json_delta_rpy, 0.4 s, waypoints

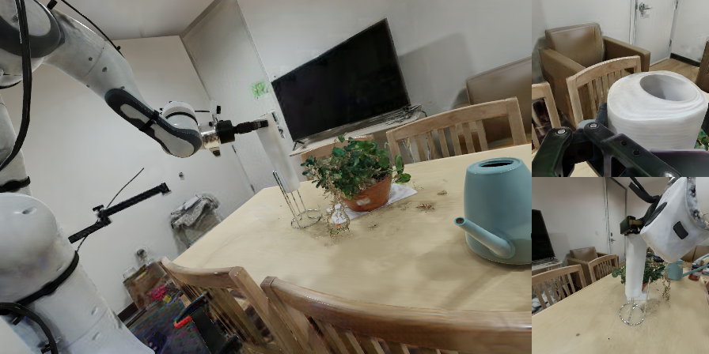R 661 207 392, 90 -37 -21, -38 -92 0, 80. Camera 159 -549 426, 47 85 -22, 75 -52 -40

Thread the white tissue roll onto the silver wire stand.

{"arm": {"position": {"x": 5.0, "y": 4.9, "z": -77.4}, "rotation": {"roll": 0.2, "pitch": -0.1, "yaw": -0.2}, "grip": 0.47}}
